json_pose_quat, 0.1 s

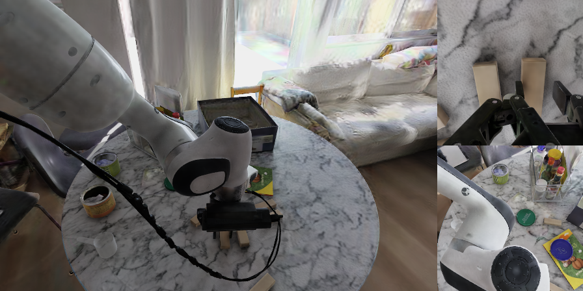R 570 -290 21, -3 2 -100, -63 77 3, 40. Camera 235 -503 592, 67 46 -58, 57 -82 1
{"arm": {"position": [0.570, -0.290, 0.021], "rotation": [0.011, 0.336, -0.942, -0.012], "gripper": 0.040}}

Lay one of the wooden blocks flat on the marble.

{"arm": {"position": [0.578, -0.293, 0.014], "rotation": [0.003, 0.332, -0.943, -0.001]}}
